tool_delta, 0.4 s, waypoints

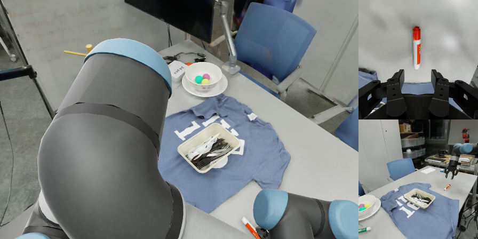R 250 755 270, -22 93 31, -82 -1 -57, 45. Camera 874, 0 75 66, 100 0 0

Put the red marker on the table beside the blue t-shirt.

done
